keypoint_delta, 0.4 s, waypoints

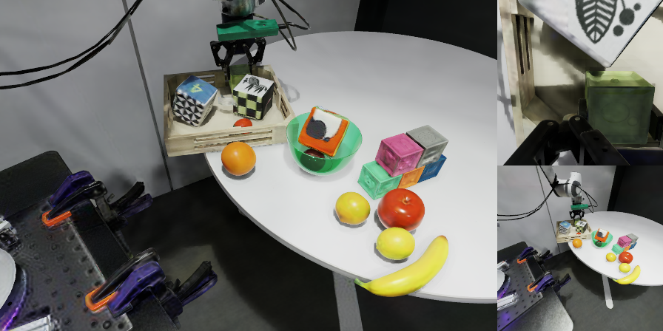R -29 462 820, 0 100 0, -98 0 -19, 52. Camera 519, -1 70 71, 100 1 0

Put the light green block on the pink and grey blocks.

R507404490459500489536499510
